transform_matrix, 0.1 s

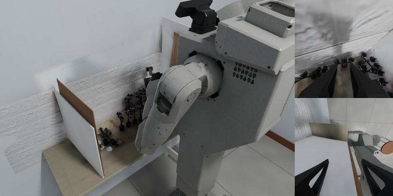R 273 -315 409, 0 2 -100, -100 1 0, 89. L 595 -152 168, 75 -25 -61, -32 -95 0, 33. Camera -420 715 965, 63 -53 -56, -65 -76 0
right matrix: -0.010 -1.000 0.003 0.273 -1.000 0.011 0.022 -0.315 -0.022 -0.003 -1.000 0.409; gripper: 0.089
left matrix: 0.578 -0.322 0.750 0.595 -0.199 -0.947 -0.253 -0.152 0.792 -0.003 -0.611 0.168; gripper: 0.033

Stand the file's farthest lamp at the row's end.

right matrix: -0.011 -1.000 0.004 0.273 -1.000 0.011 0.021 -0.315 -0.021 -0.004 -1.000 0.409
left matrix: 0.594 -0.271 0.758 0.606 -0.166 -0.963 -0.214 -0.159 0.787 0.001 -0.617 0.149; gripper: 0.032
